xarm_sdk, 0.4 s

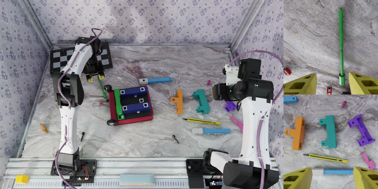R 242 -335 257, 47 1 -88, 2 -100 0, 50. L 443 243 75, -6 4 -100, 34 -94 -6, 36. Camera -170 -2 953, 50 0 -86, 0 -100 0
right.set_servo_cartesian([241.9, -335.2, 257.4, 179.8, -28.2, 1.2])
right.set_gripper_position(452)
left.set_servo_cartesian([443.2, 243.2, 74.5, -176.7, 2.6, 19.8])
left.set_gripper_position(332)

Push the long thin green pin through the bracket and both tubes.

right.set_servo_cartesian([241.9, -335.2, 257.3, 179.8, -28.3, 1.2])
right.set_gripper_position(459)
left.set_servo_cartesian([456.4, 230.5, 57.9, -180.3, 1.6, 21.7])
left.set_gripper_position(325)
